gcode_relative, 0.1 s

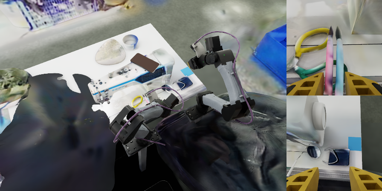R 188 -220 264, 64 5 -77, 8 -100 0, 36. L 156 64 77, 72 -3 -69, -1 -100 3, 23. Camera -317 379 1100, 46 -25 -85, -48 -88 0

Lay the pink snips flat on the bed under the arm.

T1 G91 G1 X0.0 Y0.0 Z0.0 A0.0 B0.0 C0.0 S36.2
T2 G91 G1 X6.5 Y5.7 Z0.9 A-1.2 B0.3 C-1.6 S10.5
